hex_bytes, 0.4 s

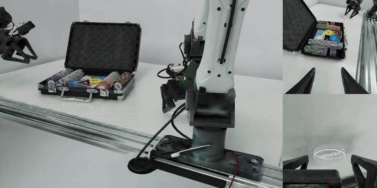R 108 294 754, -22 83 52, -93 -2 -37, 80. L -390 205 983, 82 57 -5, -6 0 -100, 62. Camera 318, 0 32 95, 100 -1 0

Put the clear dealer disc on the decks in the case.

8337FE8598167EF80427780080080080080080059C
